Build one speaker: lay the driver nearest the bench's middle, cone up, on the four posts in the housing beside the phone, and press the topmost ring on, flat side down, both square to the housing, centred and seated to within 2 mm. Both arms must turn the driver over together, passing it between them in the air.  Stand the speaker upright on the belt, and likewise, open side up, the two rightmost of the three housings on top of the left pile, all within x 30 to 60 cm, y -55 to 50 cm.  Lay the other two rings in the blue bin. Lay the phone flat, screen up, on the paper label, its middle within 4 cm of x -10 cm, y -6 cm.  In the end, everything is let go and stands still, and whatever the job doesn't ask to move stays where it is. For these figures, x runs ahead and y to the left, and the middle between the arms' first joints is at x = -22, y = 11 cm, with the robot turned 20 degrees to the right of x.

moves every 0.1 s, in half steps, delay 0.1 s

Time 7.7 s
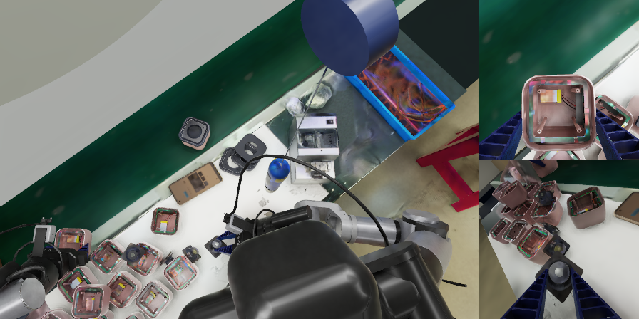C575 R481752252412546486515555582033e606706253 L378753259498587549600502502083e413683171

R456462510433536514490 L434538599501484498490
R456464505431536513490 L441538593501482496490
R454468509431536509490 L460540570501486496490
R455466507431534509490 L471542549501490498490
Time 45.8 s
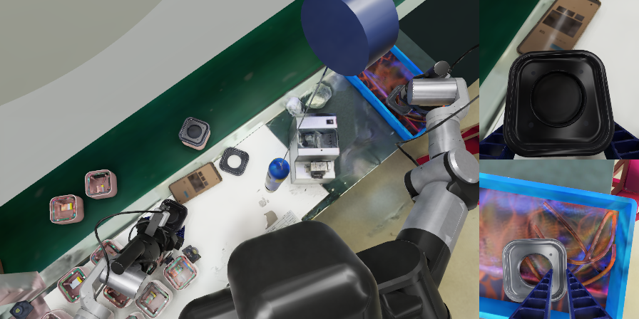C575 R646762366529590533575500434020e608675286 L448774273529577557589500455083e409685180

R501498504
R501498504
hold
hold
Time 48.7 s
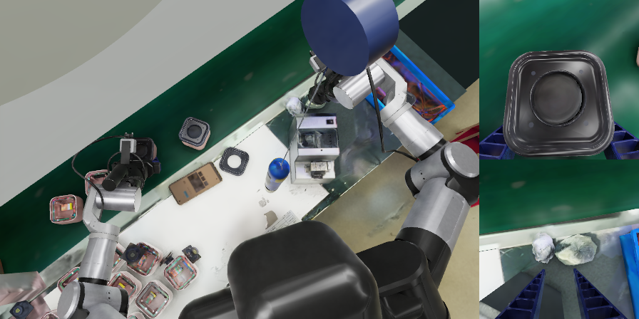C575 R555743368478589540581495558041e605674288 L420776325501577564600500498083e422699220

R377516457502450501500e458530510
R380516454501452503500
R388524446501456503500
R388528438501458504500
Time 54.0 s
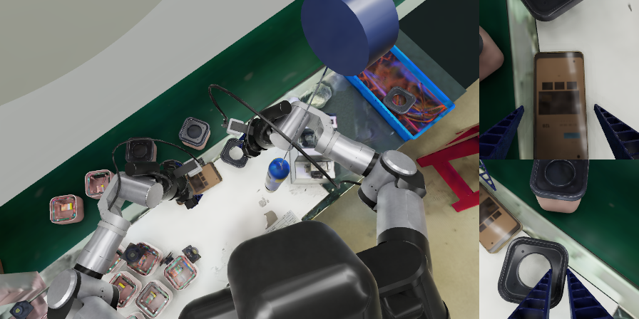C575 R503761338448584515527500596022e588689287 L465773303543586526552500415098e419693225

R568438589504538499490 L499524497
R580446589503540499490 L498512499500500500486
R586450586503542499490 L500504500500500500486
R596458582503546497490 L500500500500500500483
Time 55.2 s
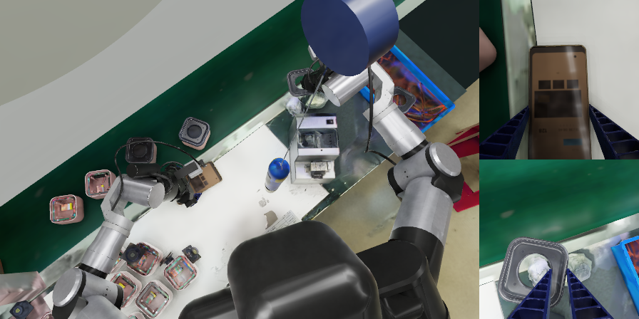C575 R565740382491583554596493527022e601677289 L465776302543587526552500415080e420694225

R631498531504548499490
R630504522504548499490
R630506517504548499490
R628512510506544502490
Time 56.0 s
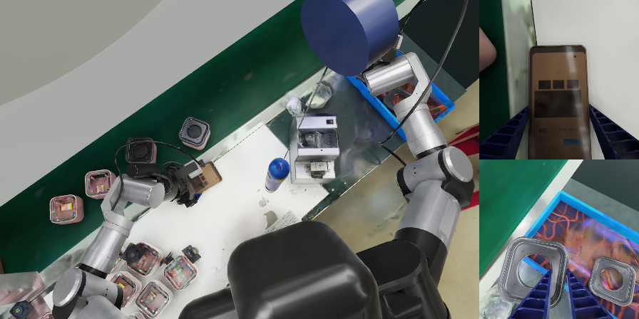C575 R618745388527578557592497461022e606677287 L465776302543587526552500415080e420694225

R597544478508528503490 Le494490504
R561548484506518502490 Le494490504
R531552490504508501490
R513550494
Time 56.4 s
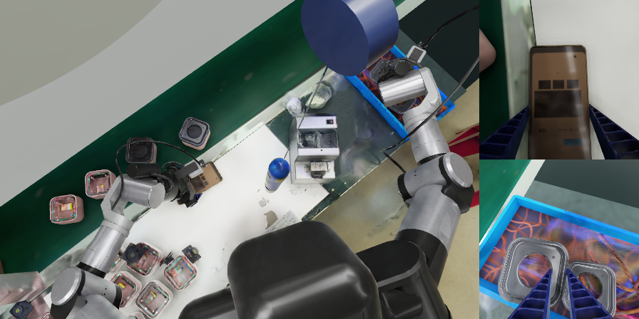C575 R631755385533575557586501449022e605680285 L465776302543586526552500414080e420694225

R508548496
R501532503
R503522499
R502510501
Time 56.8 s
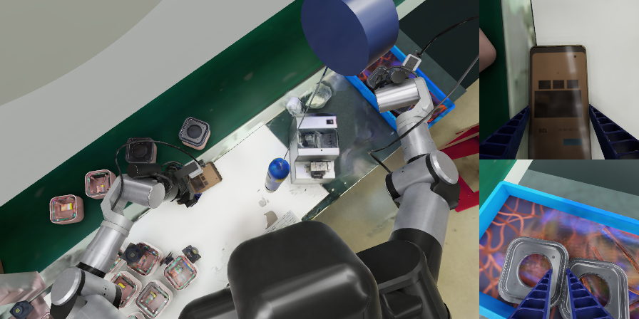C575 R633762385534575556586500448022e601682287 L465776302543587526552500414080e420693225

hold
hold
hold
hold
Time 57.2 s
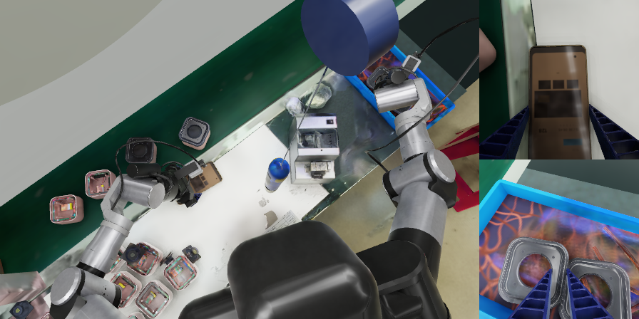C575 R633763385534575556586500448022e600682287 L465776302543587526552500414080e419693225

R500500500500500500514 L500490500
R500500500500500500505 L500480500
R500500500500500500511 L508466495
R500500500500500500506 L515454488
R499488496500500500505 L533462463503506499490
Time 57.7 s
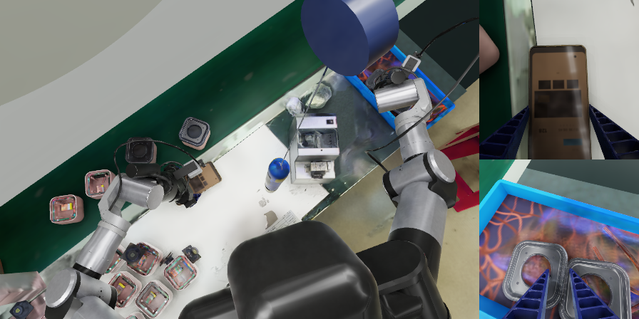C575 R633763385534575556586500448034e602682286 L466770301543587526553499415080e417692223

R496476492 L549476441503508497490
R497454490 L573490422503508497490
R495436492 L586494416503508497490
R497444497 L601496415502510494490
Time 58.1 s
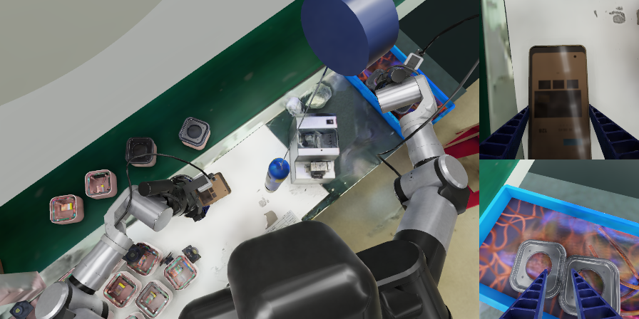C575 R632754383534575556585500448035e607681283 L478767286544586526549501413080e415693216

R498462499 L603496422503508497490e528544465
R501484498 L613496430501506498490e544554478
R502494501 L618494439
L621490455
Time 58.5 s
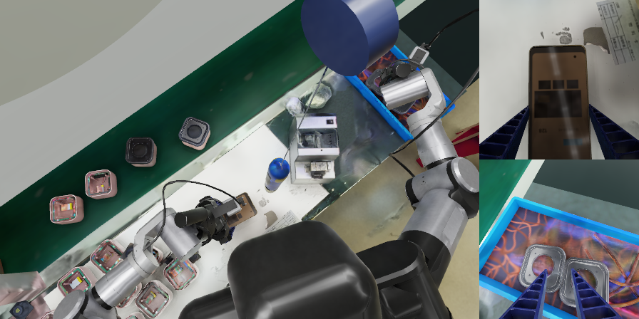C575 R631749383534575557586500449035e611679282 L499768273545586525547502412080e423702212

L624490462
L616492478498500499490
L606498490496498501490
L578512503
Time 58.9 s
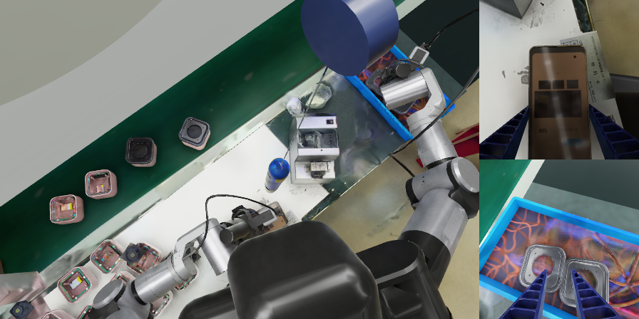C575 R631749383534575557586500449035e611679282 L523767268544586524548500412080e437711216

L552524504498498499490
L524534504
L512534502
L502528501
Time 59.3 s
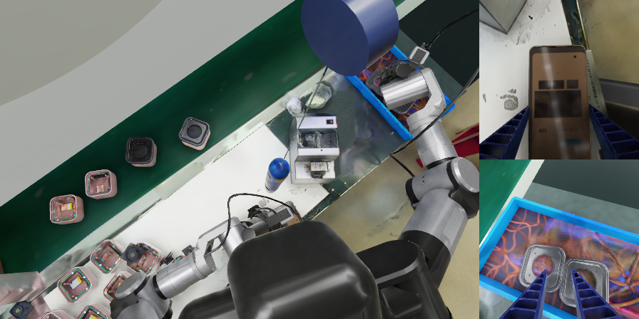C575 R631749383534575556586500449035e611679282 L529773269544587524548499412080e445713218

L503516499
L504506499
L504500499
hold
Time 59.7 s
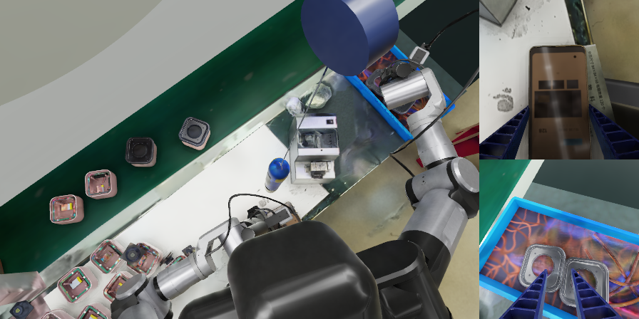C575 R631749383534575556586500448035e611679282 L529775268544586524548499413080e446714217

hold
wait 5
L500500500500500500514
hold
L500500500500500500512
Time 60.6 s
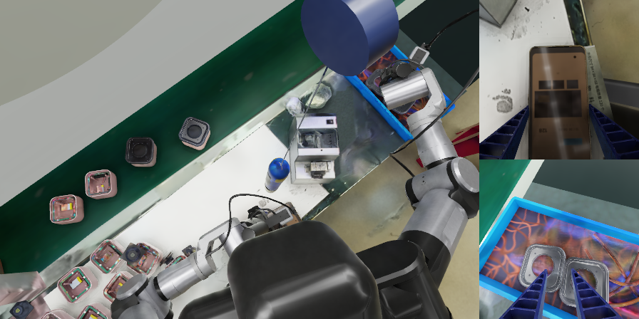C575 R631749383534575556586500448035e611679282 L529775268544586524548499412091e446714217

hold
L500492500
L500482500
L496466499
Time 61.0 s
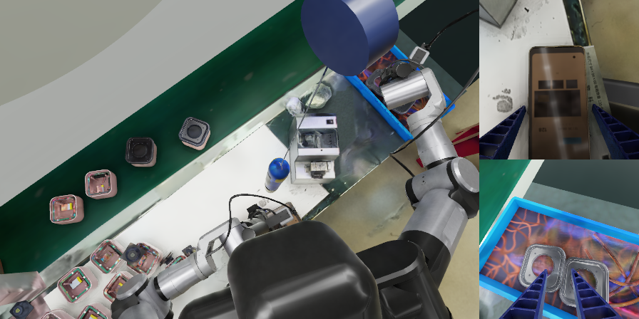C575 R631749383534575556586500448035e611679282 L529774268544586524548499412093e445713217

L492454497
L479454488e474488508
L468458478e465486498
L473470480
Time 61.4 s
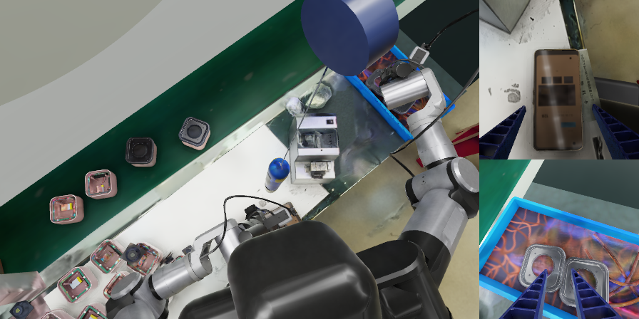C575 R631749383534575556586500448035e611679282 L525765265544586524548499412093e442712218

L488478487
L494490494
L496498499
hold
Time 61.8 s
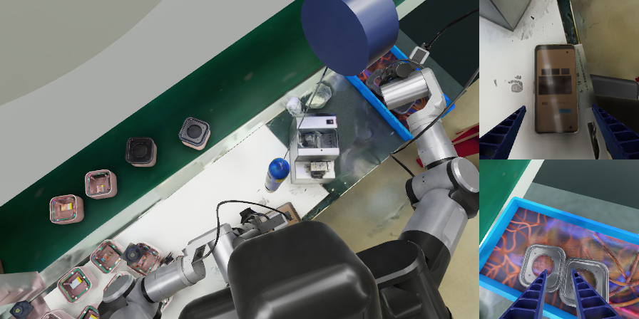C575 R631749383534575556586500448035e611679282 L524762264545586524548499412093e439711217

hold
hold
hold
hold
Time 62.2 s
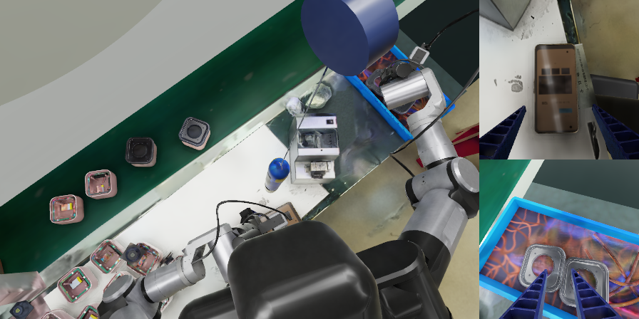C575 R631749383534575556586500448035e611679282 L524762264545586524548499412093e439711217

hold
hold
hold
hold
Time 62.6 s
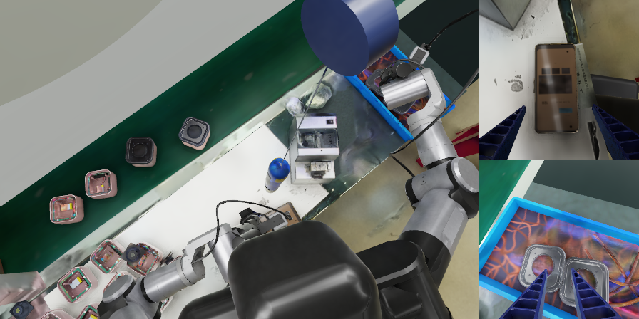C575 R631749383534575556586500448035e611679282 L524762264545586524548499412093e439711217

hold
hold
hold
hold
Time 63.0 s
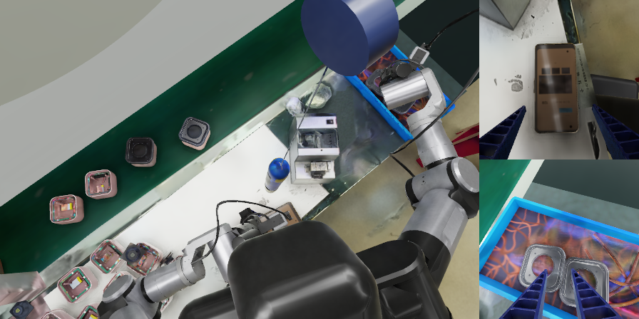C575 R631749383534575556586500448035e611679282 L524762264545586524548499412093e439711217

done
